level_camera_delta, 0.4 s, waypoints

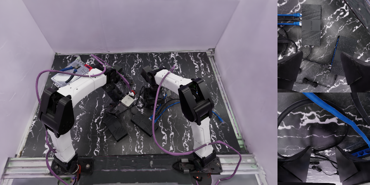R 47 825 458, 1 100 -2, 11 -2 -99, 55. L -63 724 349, 57 68 -46, -62 0 -78, 86. Camera 843, 0 84 53, 100 0 0

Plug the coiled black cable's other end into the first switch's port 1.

R499506498500500501501 L500500500500500500501
